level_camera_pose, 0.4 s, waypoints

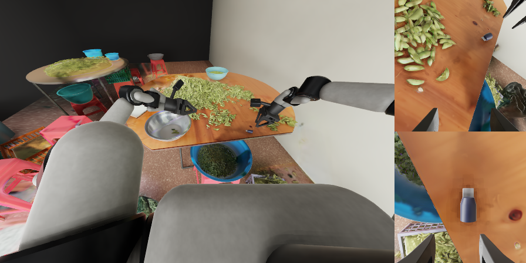R 317 383 431, -31 95 9, 28 0 96, 32. L -20 307 438, 87 42 25, 45 -48 -75, 37. Base. Camera 468, 0 72 70, 100 0 0
R579596358469595509528500596032 L495577359587542525545452425037 B500500500

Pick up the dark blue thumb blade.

R580602359467594508527501596033 L501576359591539516537447423037
